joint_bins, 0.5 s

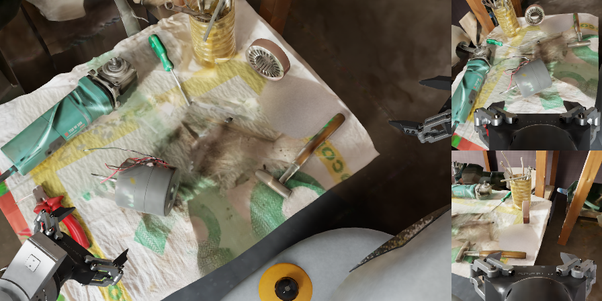R joints -120 76 72 136 20 -31 -38, 294 -328 143, 78 22 -58, 26 -96 -2, 102. L joints 76 -29 -34 -117 -14 25 57, 407 208 142, 37 -58 -73, -93 -30 -23, 102. Camera 61 227 962, 37 -27 -89, -60 -80 0

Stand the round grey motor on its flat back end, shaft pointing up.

128 128 128 128 128 128 128 255 16 108 215 169 165 97 192 255
